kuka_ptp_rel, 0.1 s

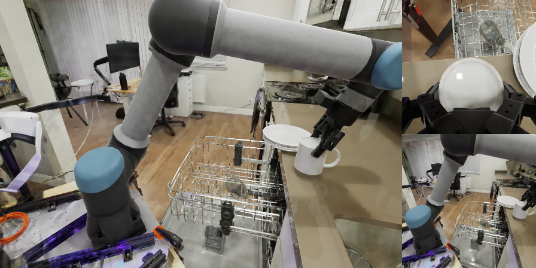R joints -220 -60 70 -80 -85 -166, 566 -271 96, -20 29 -93, 82 57 0, 80. Camera -33 -489 405, 53 72 -44, 81 -59 0

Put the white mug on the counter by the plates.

PTP_REL {A1 0.03, A2 0.07, A3 0.35, A4 -0.41, A5 0.01, A6 0.03}
GRIP(39.8)
